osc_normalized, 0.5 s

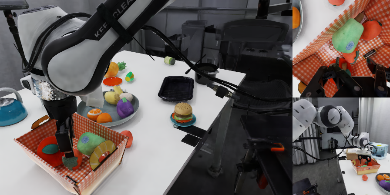R 731 18 80, 4 -1 -100, -40 92 -3, 70. Camera 464 398 458, 12 -86 -49, -99 -13 -3

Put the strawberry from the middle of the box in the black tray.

[0.015, -0.003, -0.128, 0.022, 0.054, -0.017, -0.59]
